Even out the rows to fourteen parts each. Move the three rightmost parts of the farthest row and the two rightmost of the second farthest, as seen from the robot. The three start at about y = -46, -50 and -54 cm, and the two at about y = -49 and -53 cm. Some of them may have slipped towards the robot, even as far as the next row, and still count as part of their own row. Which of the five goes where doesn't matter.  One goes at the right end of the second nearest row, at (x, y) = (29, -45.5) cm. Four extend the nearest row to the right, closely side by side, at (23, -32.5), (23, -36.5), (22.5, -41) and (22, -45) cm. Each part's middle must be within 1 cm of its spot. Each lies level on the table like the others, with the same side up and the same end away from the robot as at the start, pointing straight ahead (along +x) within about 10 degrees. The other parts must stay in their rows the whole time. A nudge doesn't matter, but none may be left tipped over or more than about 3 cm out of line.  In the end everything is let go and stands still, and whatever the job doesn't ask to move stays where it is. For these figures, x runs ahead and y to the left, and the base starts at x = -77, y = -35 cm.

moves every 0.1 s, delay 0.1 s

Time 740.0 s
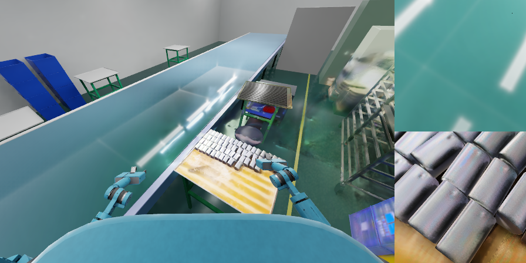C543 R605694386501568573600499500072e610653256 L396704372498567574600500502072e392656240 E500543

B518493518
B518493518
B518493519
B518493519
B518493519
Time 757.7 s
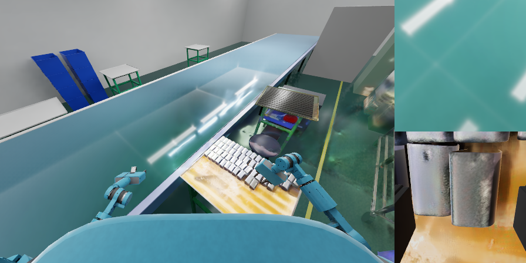C543 R592703355479596519570528434049e620647269 L394705371499567574600500501072e390657240 E500543

R502496501
hold
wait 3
R513504500e506498500
R548514500499500500500e523494496
R585521498e541488491
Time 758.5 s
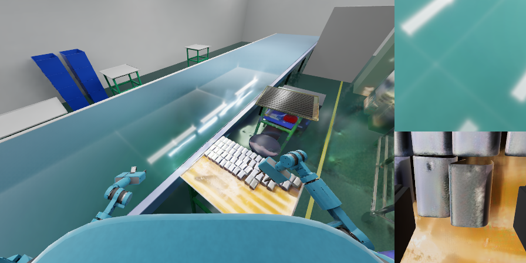C543 R602705356478596518570529435049e626645268 L394705371499567574600500502072e390657240 E500543

R605520494500502501500e548484487
R599513492502504501500e543484486
R567505494503504500500e528489489
R526500497e511495495
R505499499
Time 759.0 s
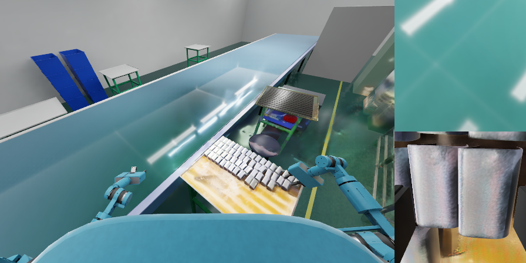C543 R642711353478595522567531432049e642640263 L395705372499567574600500501072e390657240 E500543

hold
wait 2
R499504499
R499507499
R499507499
R499507499
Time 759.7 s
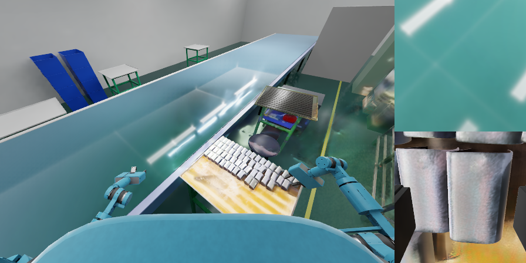C543 R641713353478595522567531433049e642640263 L394705371499567574600500501072e390657240 E500543

R499506499
R500505499499500501500
R500504500
R499503501
R500503500
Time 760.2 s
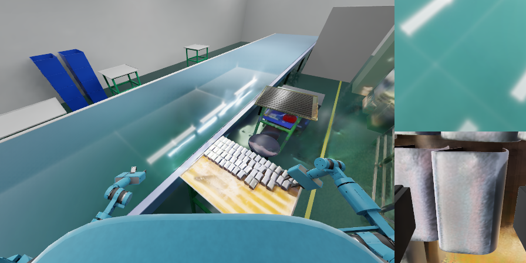C543 R641716353477595521567531432049e642640264 L394705371499567574600500501072e390657240 E500543

R500503500
R500503500
R500503500
R500503500
R500502500
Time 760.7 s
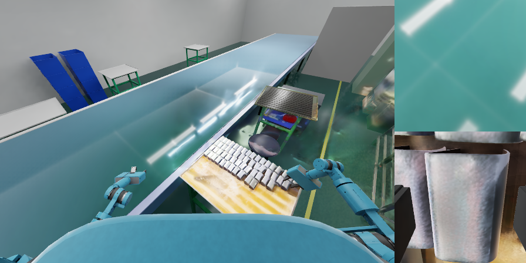C543 R641718353477595521567531432049e641641264 L394705371499567574600500501072e390657240 E500543

R500502500
hold
R500501500
R500502500
R500502500
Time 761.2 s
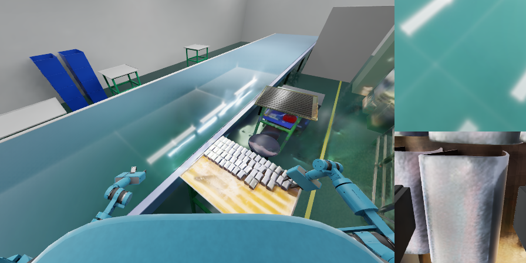C543 R641719353477595521567531432049e641641264 L394705371499567574600500501072e390657240 E500543

R500502500
R500502500
R500502500
R500501500
R500501500
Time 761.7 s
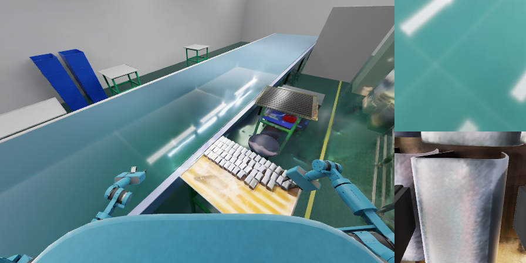C543 R641721353477595521567531432049e640641264 L394705371499567574600500501072e390657240 E500543

hold
hold
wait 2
R500500500500500500495
R500500500500500500495
R500499500500500500494
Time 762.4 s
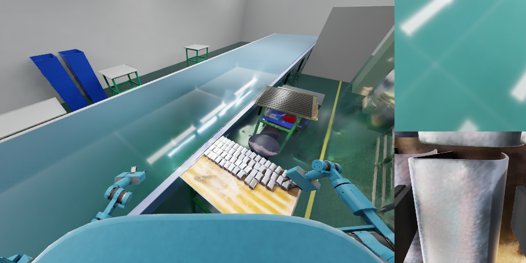C543 R641721353477595521567531432046e640641264 L394705371499567574600500501072e390657240 E500543

R500499500500500500494
R500500500500500500494
R500500500500500500494
R500499500500500500494
R500499500500500500495
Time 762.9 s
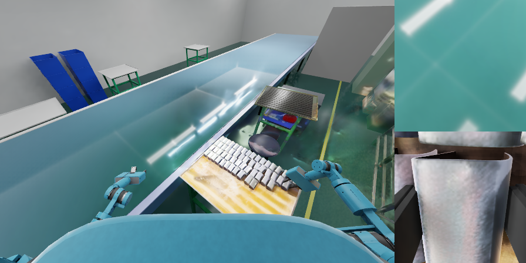C543 R641721353477595521567531432040e641641264 L394705371499567574600500501072e390657240 E500543

R500500500500500500495
R502494499500500500507
R504487499
R503473499
R502460499
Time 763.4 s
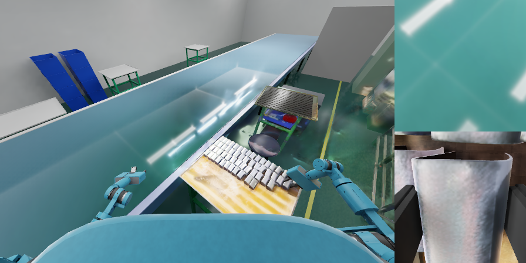C543 R641715352477595521567531433040e642640264 L394705371499567574600500501072e390657240 E500543

R488456500
R474457500
R483475501
R497494501
hold
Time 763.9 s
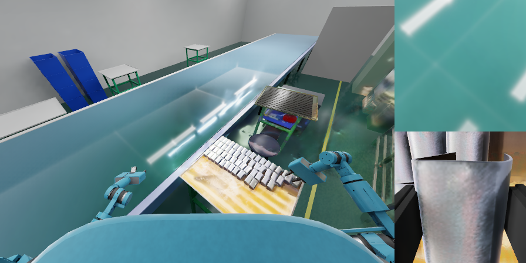C543 R636699352477595522567532433040e640641262 L394705371499567574600500501072e390657240 E500543

hold
R467514494500499499500e482512493
R403533481500497499500e449531481
R388530476500496501500e443531478
R441513486500497502500e471514488
R488502497
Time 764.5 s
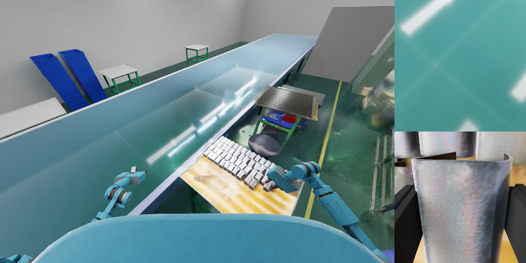C543 R602709346476595521569532435040e627649257 L394705371499567574600500502072e390657240 E500543

hold
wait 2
R497502500
R494504501
R493505501
R492504501
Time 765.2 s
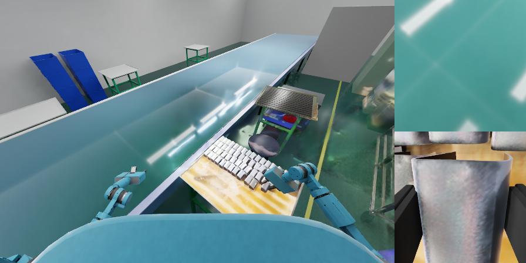C543 R600711346477595521569532435040e625650256 L394705371499567574600500501072e390657240 E500543

R492504501
R493505501
R495506502
R497506502
R498506501
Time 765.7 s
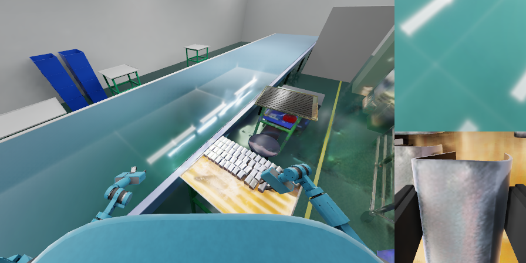C543 R597714347476595521569532435040e623650257 L394705371499567574600500501072e390657240 E500543

R498506501
R498504501
R499503501
R500504500
R500504500
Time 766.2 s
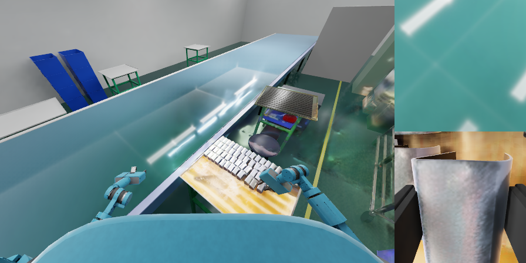C543 R597716347476595521569532435040e622651257 L394705371499567574600500501072e390657240 E500543

R500504500
R500504500
R500503500
R499502500
R499502500
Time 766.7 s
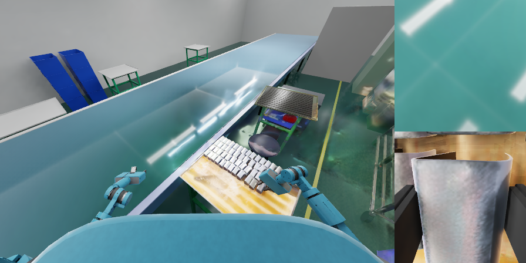C543 R597718348476595521569532435040e621651257 L394705371499567574600500501072e390657240 E500543

R500502500
R500502500
R500502500
R500502499
R500502499
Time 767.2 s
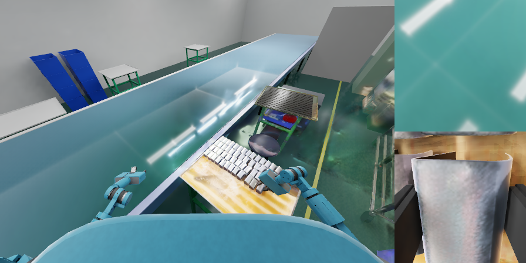C543 R597720348476595521569532435040e621651257 L394705371499567574600500501072e390657240 E500543

R500502500
R500502500
R499502500
hold
R500501500
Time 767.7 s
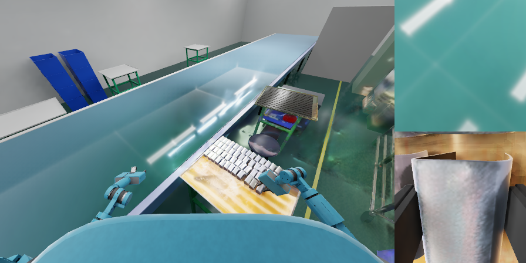C543 R597721347476595521569532435040e621651257 L394705371499567574600500501072e390657240 E500543

hold
hold
hold
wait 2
R501496499500500500514
R501493499500500500509
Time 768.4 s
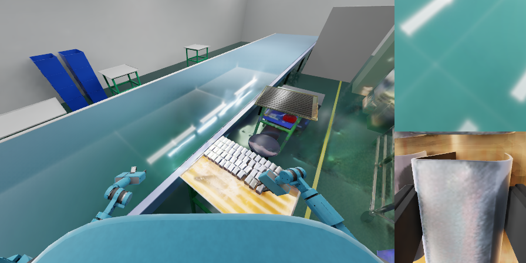C543 R597721347476595521569532435048e621651257 L394705371499567574600500501072e390657240 E500543

R502487500
R502481501
R504475503
R506469504
R509467504
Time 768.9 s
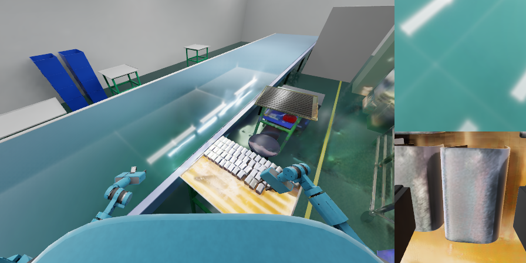C543 R598710347476595520569531435049e623650258 L394705371499567574600500501072e390657240 E500543

R511467504
R506482504
R502496502
hold
hold
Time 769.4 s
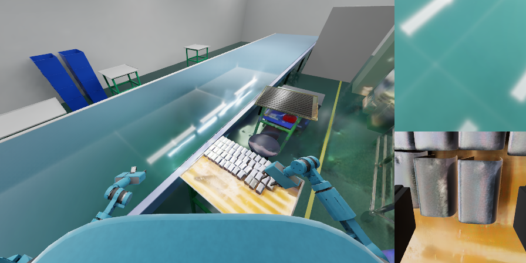C543 R601702349476595521569532435049e628647263 L394705371499567574600500501072e390657240 E500543

R506501502e502498502
R523507508499500498500e509494508
R546513514497501496500e517488515
R565514517496503496500e523483519
R577512517497504496500e527480519
R583509514497505497500e529477518
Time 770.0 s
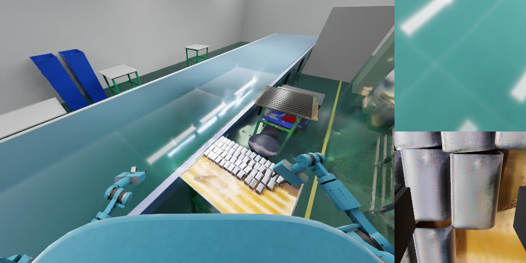C543 R627709355482597517569524432049e635642268 L394705371499567574600500501072e390657240 E500543

R582505508498507498500e528476517
R573502504499507499500e524479512
R556500501499505499500e518482510
R533498500500504499500e511489506
R512498500e504495501
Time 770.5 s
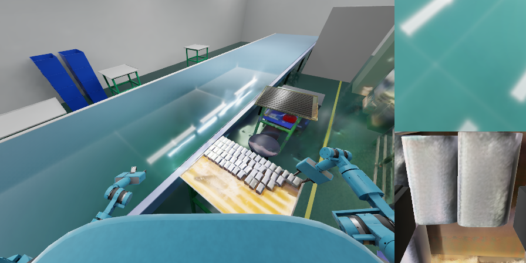C543 R661710358487598516563521425049e646633274 L394705371499567574600500501072e390657240 E500543

R502499499
hold
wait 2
R500503500
R500507500
R500508499
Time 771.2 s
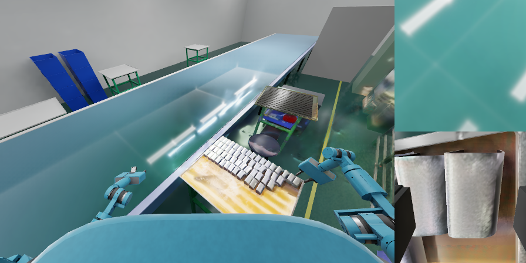C543 R662712358487598516562521425049e647632275 L394705371499567574600500501072e390657240 E500543

R499507499
R499506499499500501500
R499505500
R500503500
R500502500
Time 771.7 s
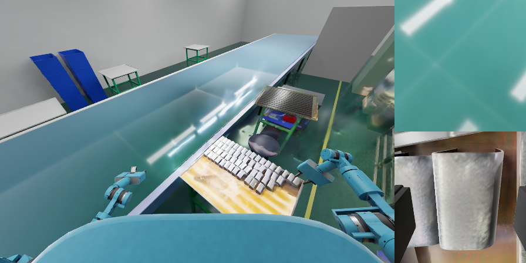C543 R662715357486598516562521424049e646632275 L394705371499567574600500501072e390657240 E500543

R500503500
R499504500
R500503500
R500503500
R500503500
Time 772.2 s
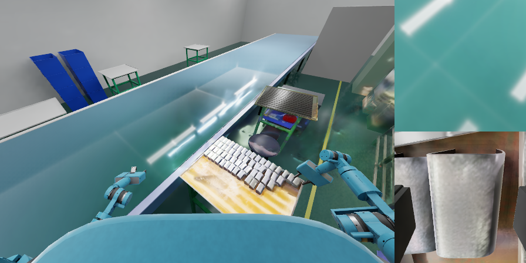C543 R661717357486598516562521424049e645632276 L394705371499567574600500501072e390657240 E500543

R500502500
R500502500
R500502500
R500501500
R500501500
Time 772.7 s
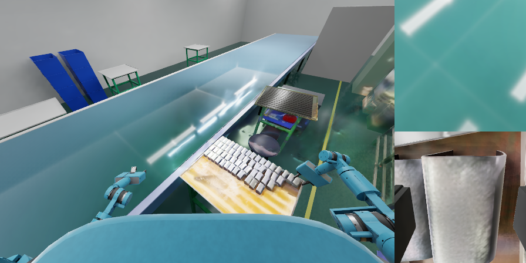C543 R661718357486598516562521424049e645632276 L394705371499567574600500501072e390657240 E500543

R500502500
R500502500
R501502500
R500502500
hold
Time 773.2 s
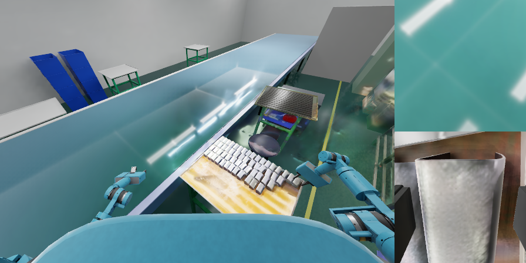C543 R661720357486598516562521424049e645632277 L394705371499567574600500501072e390657240 E500543

R500501500
hold
hold
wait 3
R500500500500500500495
R500500500500500500495
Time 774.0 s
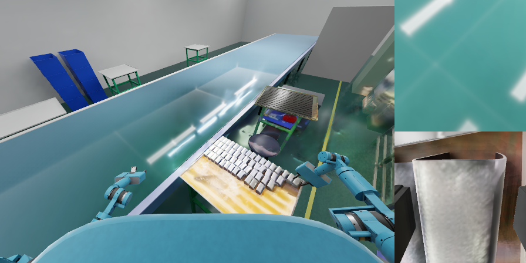C543 R661720357486598516562521424047e644633277 L394705371499567574600500501072e390657240 E500543

R500500500500500500494
R500499500500500500494
R500499500500500500494
R500500500500500500494
R500500500500500500494
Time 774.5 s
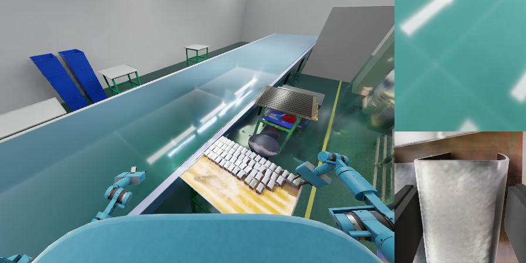C543 R661720357486598516562521424038e644633277 L394705371499567574600500501072e390657240 E500543

R500499500500500500494
R500499500500500500495
R500500500500500500495
R501494500500500500507
R503487500
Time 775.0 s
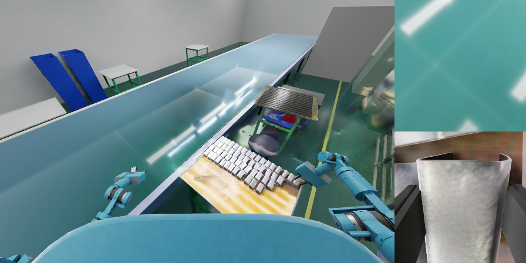C543 R661720357485598515562521425037e645632276 L394705371499567574600500501072e390657240 E500543

R501473500
R502460500
R490457498
R477457494
R485476496
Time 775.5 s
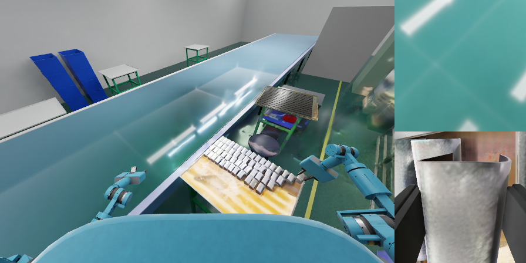C543 R656700356485598515562521424037e648632273 L394705371499567574600500501072e390657240 E500543

R497495500
hold
hold
R492503498500499499500e497503497
R469511491499497498500e490511489
R440519480499494498500e483520479
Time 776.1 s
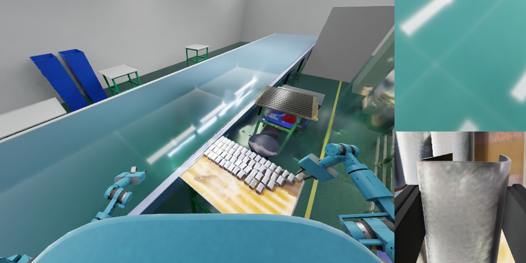C543 R650700354487598515564520425037e646635268 L394705371499567574600500501072e390657240 E500543

R419522471500492499500e477525470
R411519464500493500500e475524468
R420512464500494502500e479519471
R448506475500496503500e486511480
R480502490e494504491
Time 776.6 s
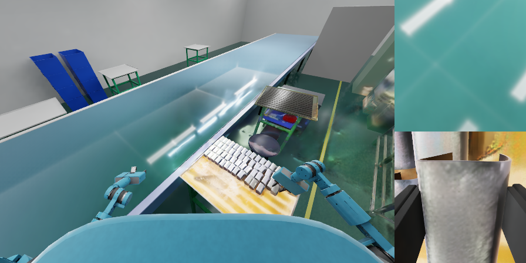C543 R610708338484598514571521433037e637645257 L394705371499567574600500501072e390657240 E500543

R497501498
hold
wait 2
R496501500
R493503501
R492504502
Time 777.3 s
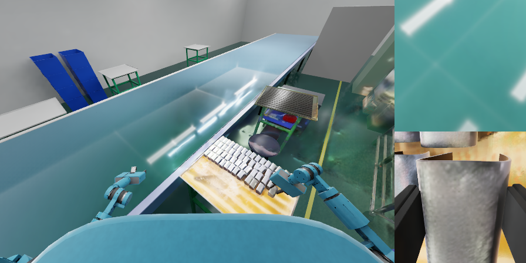C543 R609709338484598514571521433037e635646255 L394705371499567574600500501072e390657240 E500543

R493505501
R492504501
R492504501
R495506502
R497507502
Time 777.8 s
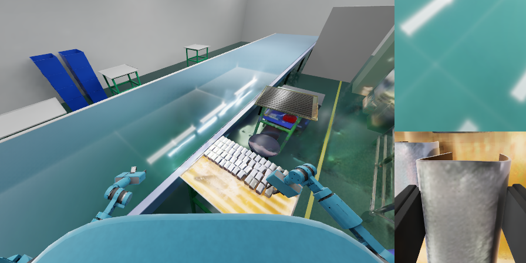C543 R605712339484598514571521433037e632647256 L394705371499567574600500501072e390657240 E500543

R498506502
R498506501
R498504501
R499503500
R500504500
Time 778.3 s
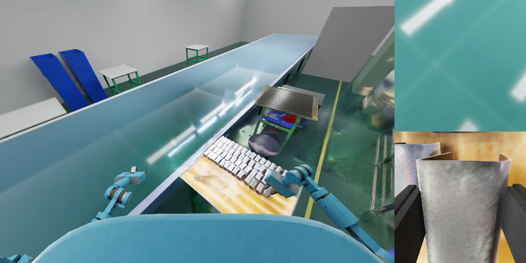C543 R604715340484598514571521433037e631647256 L394705371499567574600500501072e390657240 E500543

R500505500
R499504500
R500503499
R500503499
R500503500
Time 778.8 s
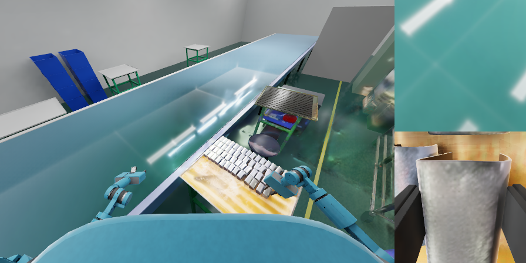C543 R604717340484598514571521433037e631648256 L394705371499567574600500501072e390657240 E500543

R500502500
R500502500
R500502500
R500502500
R500502500
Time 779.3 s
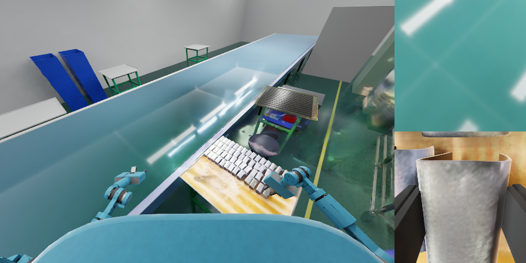C543 R604718340484598514571521433037e630648256 L394705371499567574600500501072e390657240 E500543

R500502500
R500502500
R499502500
R499502499
R500502499
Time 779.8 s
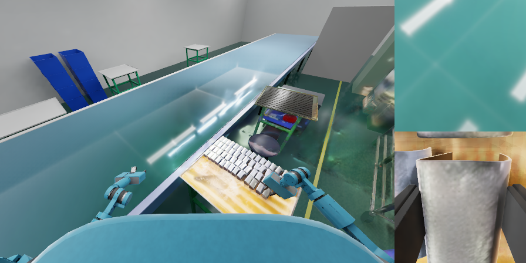C543 R604720340484598514571521433037e630648256 L394705371499567574600500501072e390657240 E500543

R500502500
hold
hold
hold
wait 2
R501496499501499500514
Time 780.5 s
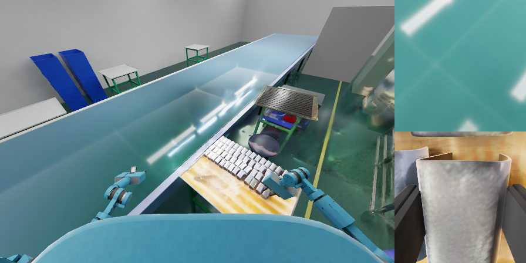C543 R604720340484598514571521433037e630648256 L394705371499567574600500501072e390657240 E500543

R501492499501499500512
R501487500
R503482501
R504475503
R506469504
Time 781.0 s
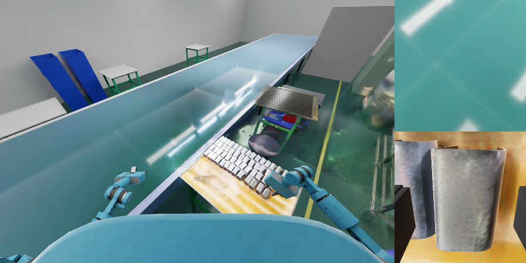C543 R605713339484598514572521434050e632647256 L394705371499567574600500501072e390657240 E500543

R509467504
R510467504
R506481504
R502495502
R500500500
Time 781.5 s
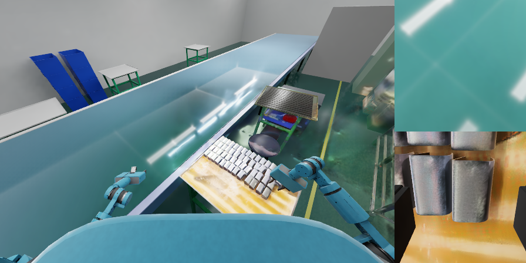C543 R608700341484598515572522434050e636644260 L394705371499567574600500501072e390657240 E500543

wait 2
R504500503e500499502
R514503510e502496507
R527507519500501500500e505493512
R539510526500502500500e508491516
R547510529501503501500e509488518
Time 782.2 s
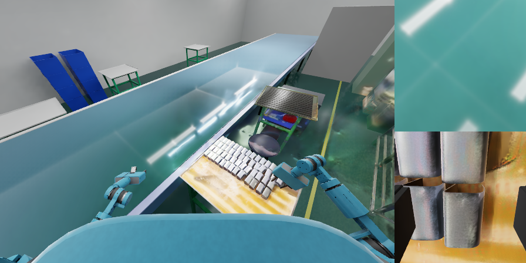C543 R619704348484598514571522433050e638642264 L394705371499567574600500501072e390657240 E500543

R553510529502504502500e510487519
R555510527502504503500e510486519
R552508523503504503500e510485519
R546506518503504503500e509486516
R538505513502504503500e507487515
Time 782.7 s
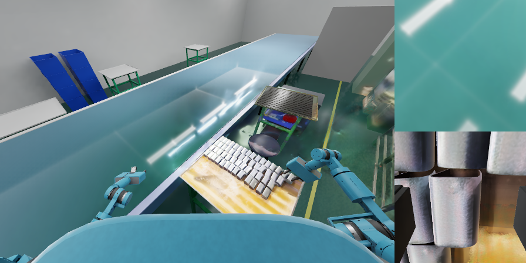C543 R647710362480596520566528430050e642636273 L394705371499567574600500501072e390657240 E500543

R529503510502503502500e506490511
R516501505e504494505
R506500502e501498501
hold
hold
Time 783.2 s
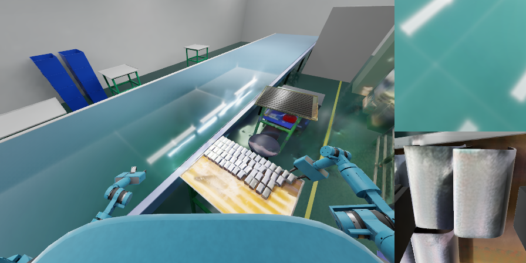C543 R655711364479595522563531429050e644632277 L394705371499567574600500501072e390657240 E500543

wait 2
R500504499501501500500
R499507499
R498508499
R499507499
R499506499500501500500
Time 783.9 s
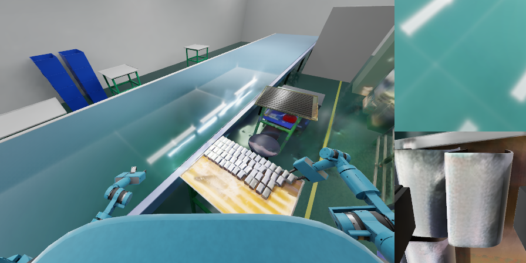C543 R655714364479595523563531429050e644633276 L394705371499567574600500501072e390657240 E500543

R499505499
R499504499
R500504500
R500504500
R500503500
